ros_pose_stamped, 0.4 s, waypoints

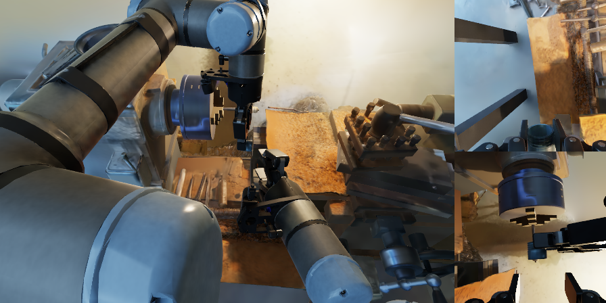R 450 -52 282, 91 28 -31, 34 -6 94, 49. L 523 -7 262, -35 1 -94, 93 -15 -34, 28. Camera 89 -4 758, 63 5 -77, 6 -100 -2
right_pose: {position: {x: 0.4499, y: -0.0522, z: 0.2819}, orientation: {x: 0.532, y: 0.611, z: 0.499, w: 0.309}}
right_gripper: {position: 0.0485}
left_pose: {position: {x: 0.5234, y: -0.0073, z: 0.2622}, orientation: {x: -0.748, y: -0.640, z: 0.130, w: 0.118}}
left_gripper: {position: 0.0282}

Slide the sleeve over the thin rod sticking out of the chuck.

right_pose: {position: {x: 0.5172, y: -0.0351, z: 0.2575}, orientation: {x: 0.492, y: 0.643, z: 0.515, w: 0.282}}
right_gripper: {position: 0.0482}
left_pose: {position: {x: 0.5248, y: -0.0106, z: 0.2622}, orientation: {x: -0.745, y: -0.644, z: 0.131, w: 0.118}}
left_gripper: {position: 0.0000}
